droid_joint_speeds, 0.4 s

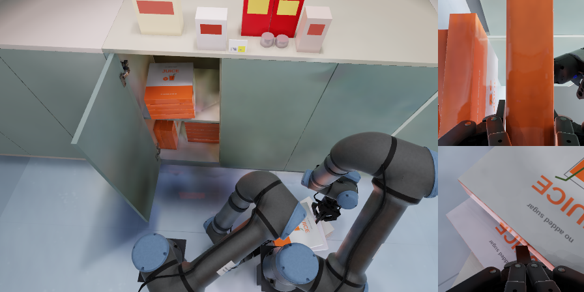R joints -113 -132 -127 -40 93 185, 245 -454 202, -43 25 -87, 49 87 0, 0. L joints -143 -166 -130 -65 -84 89, 177 -267 201, 52 -85 -2, 1 -2 100, 41. Camera -111 7 1454, 51 3 -86, 7 -100 0

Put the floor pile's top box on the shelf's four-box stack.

[-0.01, 0.11, 0.00, -0.10, -0.01, -0.01, 1.00, 0.00, 0.11, -0.07, -0.04, 0.00, 0.00, 0.99]
